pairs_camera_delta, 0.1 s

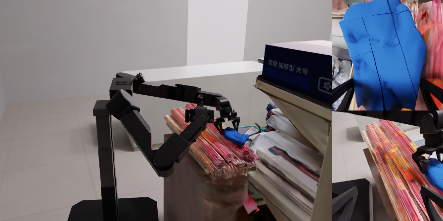R 174 40 1615, 5 17 98, 100 3 -6, 99. L 367 124 1781, 19 97 -13, -93 14 -35, 99. Base. Camera 516, 0 -94 -34

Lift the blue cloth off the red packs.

R: position x=+0 y=+0 z=+0 rotation rx=+0.0 ry=+0.0 rz=+0.0 | L: position x=+2 y=+6 z=-3 rotation rx=+0.0 ry=+0.1 rz=+0.1 | base forward=+0 left=+0 turn_left=+0.0
